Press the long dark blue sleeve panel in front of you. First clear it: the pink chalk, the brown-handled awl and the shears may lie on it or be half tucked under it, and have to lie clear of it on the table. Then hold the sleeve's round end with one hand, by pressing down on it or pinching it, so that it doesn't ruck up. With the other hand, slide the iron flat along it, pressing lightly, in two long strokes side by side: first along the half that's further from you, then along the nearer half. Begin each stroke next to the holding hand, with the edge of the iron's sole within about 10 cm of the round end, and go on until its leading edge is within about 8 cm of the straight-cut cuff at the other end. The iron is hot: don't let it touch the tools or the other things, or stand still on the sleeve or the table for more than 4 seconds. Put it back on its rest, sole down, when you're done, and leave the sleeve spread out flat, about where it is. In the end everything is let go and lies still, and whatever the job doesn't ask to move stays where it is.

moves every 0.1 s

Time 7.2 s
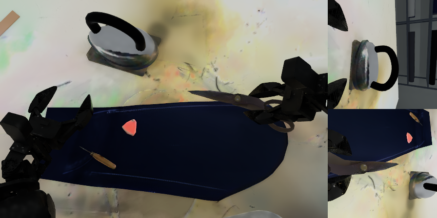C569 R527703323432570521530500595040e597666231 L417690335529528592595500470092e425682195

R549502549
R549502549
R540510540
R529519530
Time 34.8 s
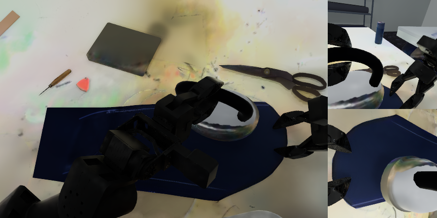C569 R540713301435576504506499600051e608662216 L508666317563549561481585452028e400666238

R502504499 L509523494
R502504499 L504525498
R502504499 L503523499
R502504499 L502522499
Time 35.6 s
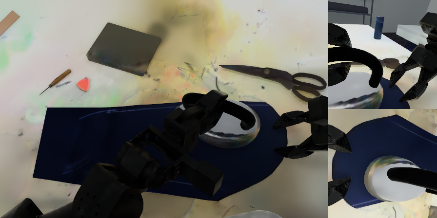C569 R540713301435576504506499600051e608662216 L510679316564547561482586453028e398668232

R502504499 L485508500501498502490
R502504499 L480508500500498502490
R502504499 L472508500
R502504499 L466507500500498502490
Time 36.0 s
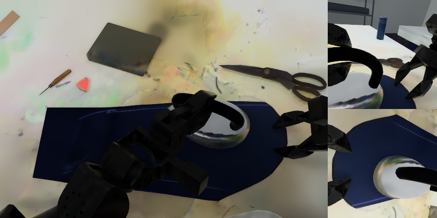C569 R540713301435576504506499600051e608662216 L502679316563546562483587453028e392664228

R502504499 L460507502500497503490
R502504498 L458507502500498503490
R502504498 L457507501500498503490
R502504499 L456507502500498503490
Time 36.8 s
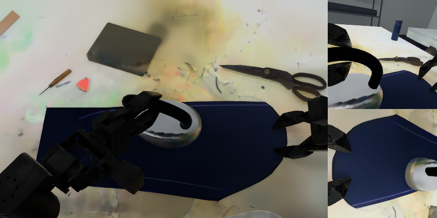C569 R540713301435576504506499600051e608662216 L472678318561545565486587452029e370633219

R502504498 L459508502500499504490
R502504498 L472509501500500505490e495483489
R502504498 L472510500500501506490e503543454
R502504498 L466508500e505578429
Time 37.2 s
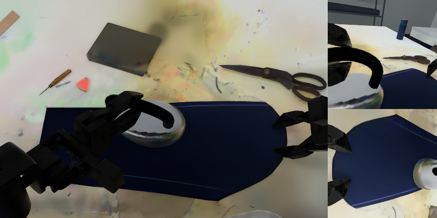C569 R540713301435576505506499600051e608662216 L463678318560546565485587452028e366610223

R502504498 L454508502e508584421
R502504498 L442508504500498503490e511589415
R502504498 L434508505500497503490e514594412
R502504498 L429508505500496502490e516599413
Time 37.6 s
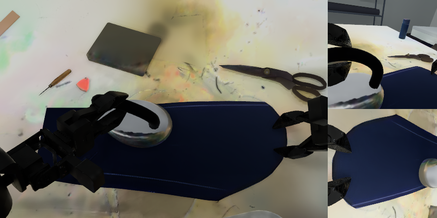C569 R540713301435576505506499600051e608662216 L452678319560547565484586452029e366608216

R502504498 L427508505500496501490e519602417
R502504498 L428508504500496501490e520603424
R502504498 L430508504500496500490e522600434
R502504498 L439506503500497499490e522594446
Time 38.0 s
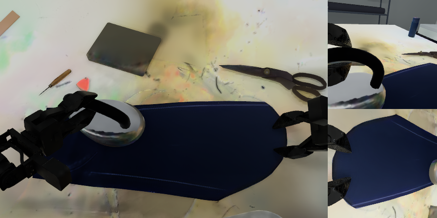C569 R540713301435576505506499600051e608662216 L433678320555549567482586452028e366615203

R502504498 L450504503500498497490e521585460
R502504498 L470497503500500496490e519569476
R502504498 L488490503501501496490e514547490
R502504498 L507484500502503497490
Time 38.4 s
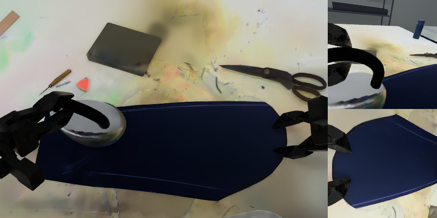C569 R540713301435576505506499600051e608662216 L422676320556548568485586452028e371633194

R502504498 L516484495501504500490
R502504498 L534493485499507501490
R502504498 L546498481499509501490
R502504498 L554504476499511500490
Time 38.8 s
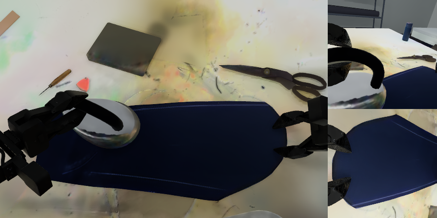C569 R540713301435576505506499600051e608662216 L436670316562546563481587454028e371633194

R502504498 L556508474499511501490
R502504498 L556508474499511501490
R502504498 L557506474499512501490
R502504498 L557506474499512501490
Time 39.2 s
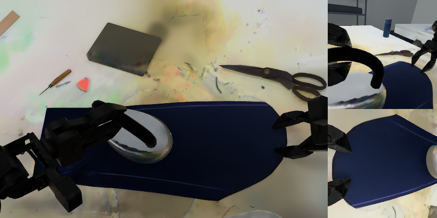C569 R540713301435576505506499600051e608662216 L458671307571547553475587457028e369631200

R502504498 L556505475499511501490e495494525
R502504498 L555505475499511501490e495489532
R502504498 L555505474500512501490
R502504498 L553506474500512501490
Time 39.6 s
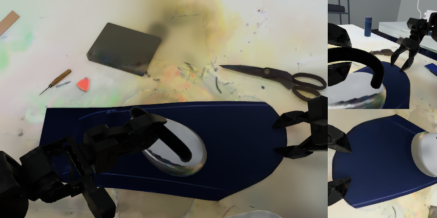C569 R540713301435576505506499600051e608662216 L480670299578546543470587461028e368622215

R502504498 L551507473499511501490
R502504498 L549509472499511503490
R502504498 L548510471500513504490
R502504498 L545509474501512503490
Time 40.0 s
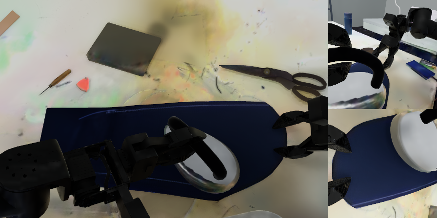C569 R540713301435576505506499600051e608662216 L500672290582548531464586464028e375598244

R502504498 L543504479502510501490
R502504498 L533503485501508501490
R502504498 L525503488501507500490
R502504498 L512503495502504500490
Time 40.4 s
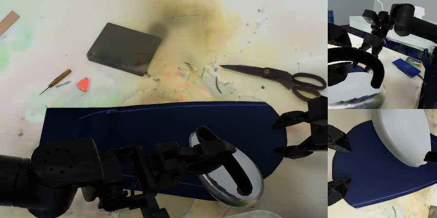C569 R540713301435576505506499600051e608662216 L512672284585548523461586467028e384595258

R502504498 L503502502
R502504498 L499502504
R502504498 L499502503
R502504498 L499503502
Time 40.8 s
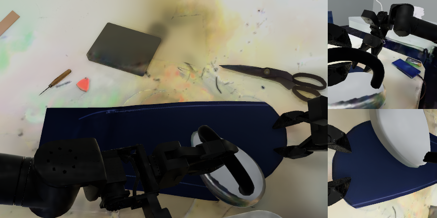C569 R540713301435576505506499600051e608662216 L513672284585548523461586467028e385595259

R502504498 L499503502
R502504498 L499502501
R502504498
R502504498
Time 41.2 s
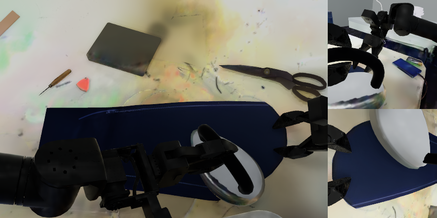C569 R540713301435576505506499600051e608662216 L512672284585548523460586469028e385595259

R502504498
R502504498
R502504498
R502504498
R502504498 L502509500
R502504498 L503518500
R502504498 L503519499
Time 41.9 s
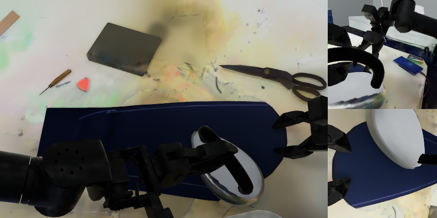C569 R540713301435576505506499600051e608662216 L513677284585548523460586469028e387597261

R502504498 L502515499
R502504498 L498511500
R502504498 L493510501
R502504498 L487509502
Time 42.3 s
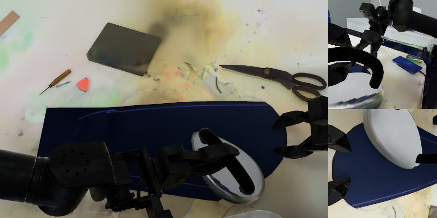C569 R540713301435576505506499600051e608662216 L513678284586545522462588471029e387598262

R502504498 L482509503498498502490
R502504498 L472509505498496503490
R502504498 L464509506498495503490
R502504498 L458509506498495502490e466512454
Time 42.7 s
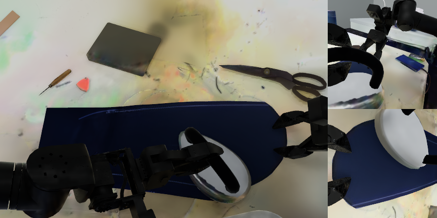C569 R540713301435576505506499600051e608662216 L506678285586545524462588470029e381598255

R502504498 L455509506498495502490e464522444
R502504498 L457509508498494502490
R502504498 L459509509498494502490
R502505498 L463508507498494502490e482551431
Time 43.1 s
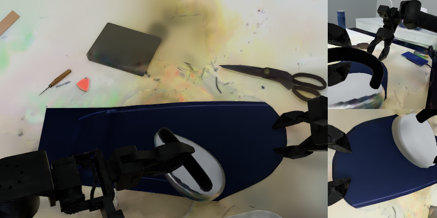C569 R540713301435576505506499600051e608662216 L489678286584546527462587469029e368610229

R502505498 L465507507498494501490e491554434
R502504498 L464507508497494500490
R503504498 L465507509497494501490
R503505498 L464508508498495501490
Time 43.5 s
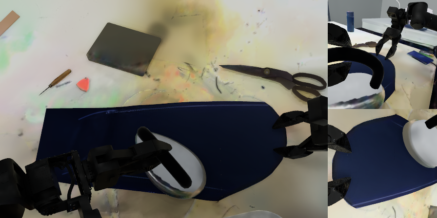C569 R540713301435576505506499600051e608662216 L477678287583546531464587468029e367626208

R502505498 L463507506498495501490
R502504498 L459507506497495501490
R503504498 L456508506497494501490
R503504499 L455508506497494501490e502496482
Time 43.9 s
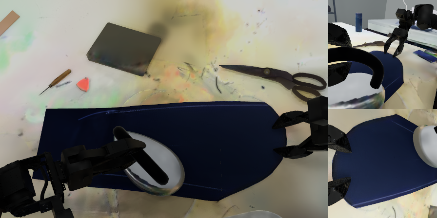C569 R540713301435576505506499600051e608662216 L463678289582545535466588467029e369630198

R503504499 L455508506497494501490e500492487
R503504498 L455508505497495502490
R503504498 L455508505497495501490
R503504498 L456508506497495501490
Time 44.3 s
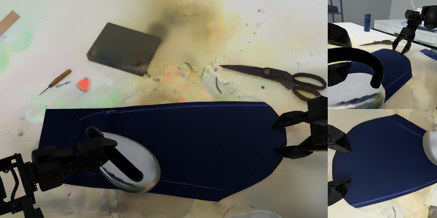C569 R540713301435576505506499600051e608662216 L447678291580546538467588465029e369628193

R503504499 L455508506497494501490
R503504499 L455508506497494501490
R503505498 L455508506497494501490e497489500
R503505498 L456508505497495501490e496487503
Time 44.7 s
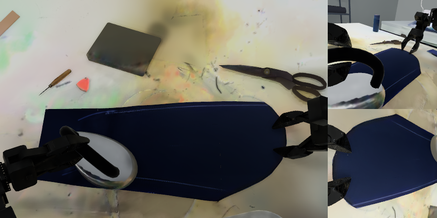C569 R540713301435576505506499600051e608662216 L431678293578545542469588463029e369626192

R503504499 L458508504497495502490
R503504499 L469503503497496501490
R503504498 L479498503498497501490
R503504498 L491487505
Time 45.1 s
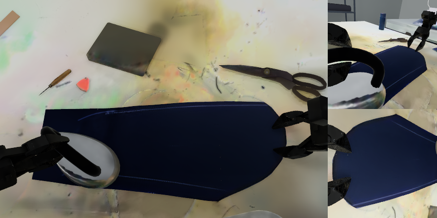C569 R540713301435576505506499600051e608662216 L421678293576548544468586461029e369624193

R503504499 L499476508
R503504499 L506464513
R503504498 L512455517501500496490e496485508
R505493498 L516458528502499496490e494484517
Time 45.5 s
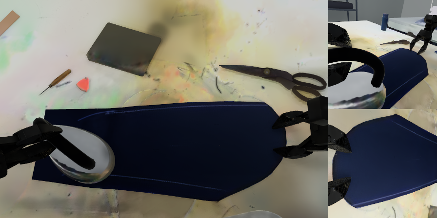C569 R540713301435576504506499600051e608662216 L421669298574550545467585459029e368620195

R506481498 L517468535501498497490
R506470500 L519480543500498497490
R504463502 L522486548500498496490
R505465503 L522489552501497496490
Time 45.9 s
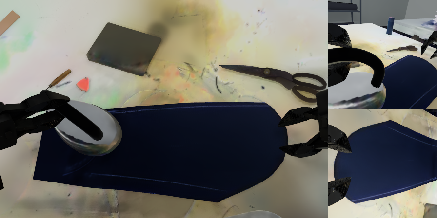C569 R542703300436577503506501600051e610659217 L426665315572550547468585458029e366616207

R504468502 L522490552501497496490
R502481502 L522490552500497496490
R501491502 L522490552500497497490
R500497500 L521490552501497497490
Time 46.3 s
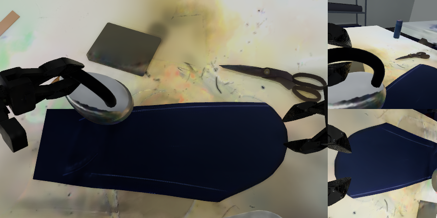C569 R543697300436577504506500600051e611658218 L432665335570550551471585457029e367612225

R500498500 L521490552501496497490
R500498500 L521492552500496497490
R500497500 L521492552500497497490
R500498500e504495502 L521491553500496497490e521504544
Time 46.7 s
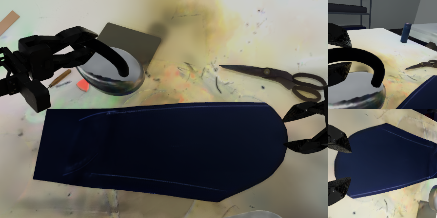C569 R543697300436577504506500600051e611658218 L439665354568550554473585455029e373610243

Re504495502 L520491554500496498490e523508541
L519490553501496497490
L520489552502496496490
L515498536502497496490
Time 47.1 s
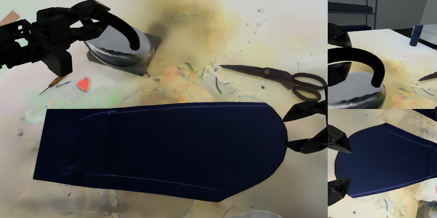C569 R543697300436577504506500600051e612657218 L444667372565550557475585454029e382613257

L510508520501498497490
L505514508
L503514505
L503507505501499497490
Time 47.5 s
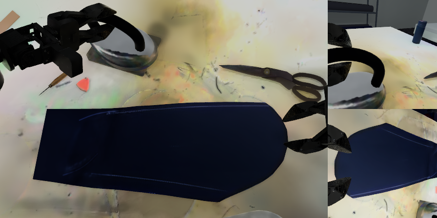C569 R543697300436577504506500600051e612657218 L445676374565550557475585454029e386616261

L504502506501499497490
L504501505501499497490
L503504504
L501504504
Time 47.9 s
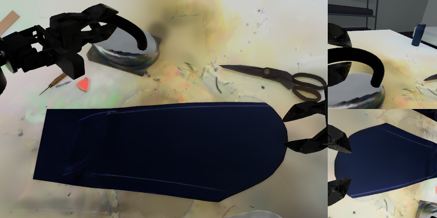C569 R543697300436577504506500600051e612657218 L446676375567547558477587456029e386617262

L501503503
L500503502
L500503502
L500504502
L500504502
L500503502
L500503502
L500504502
L500504502
L500503502
L500503502
L500504502
L500502502498499500532
L500501502498499500532
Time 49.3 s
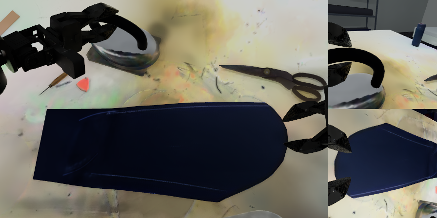C569 R543697300436577504506500600051e612657218 L446676376567547558478587456039e387617262

L500501502499499500529
L499505500498500501513
L490504491
L482498484
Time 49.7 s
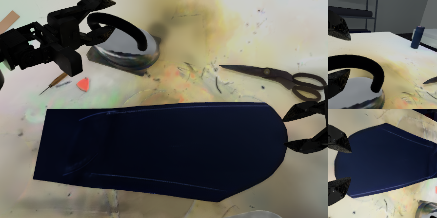C569 R543697300436577504506500600051e612657218 L445673375567546558478587457059e385616261

L472492477
L470489474
L473493477
L479496481
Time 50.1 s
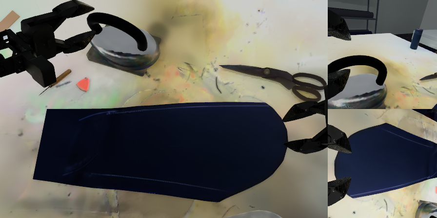C569 R543697300436577504506500600051e612657218 L435666367567546558478587457059e378613252

L489502488
L495507494
L499510497
L499511497
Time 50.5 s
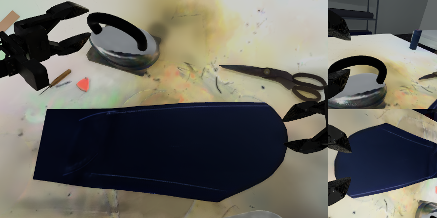C569 R543697300436577504506500600051e612657218 L433664365567546558478588457059e376613250

L499511497
L499511497
L500508498
L500505499
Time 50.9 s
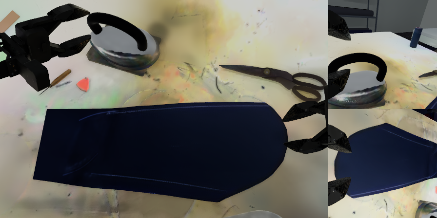C569 R543697300436577504506500600051e612657218 L433666365567547558477587455059e376613250

L499503500
L499502500
hold
hold
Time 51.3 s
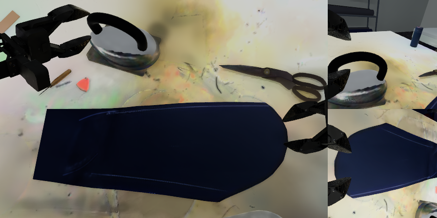C569 R543697300436577504506500600051e612657218 L433667365566548558477586455059e377613250

hold
hold
hold
hold
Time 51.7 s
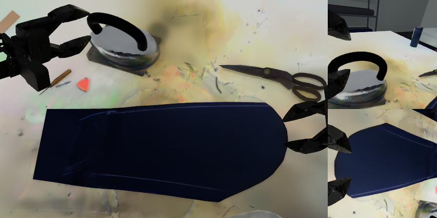C569 R543697300436577504506500600051e612657218 L433667365566548558477586455059e377613250

hold
hold
hold
hold
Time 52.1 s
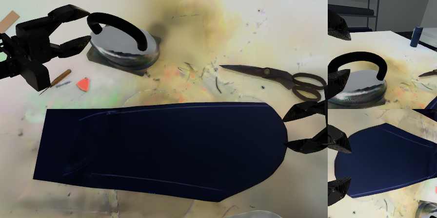C569 R543697300436577504506500600051e612657218 L433667365566548558477586455059e377613250

hold
hold
hold
hold
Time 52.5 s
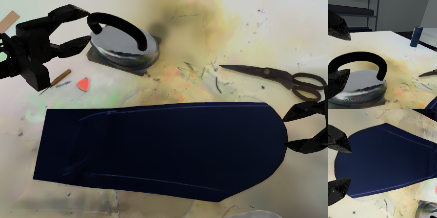C569 R543697300436577504506500600051e612657218 L433667365566548558477586455059e377613250

done
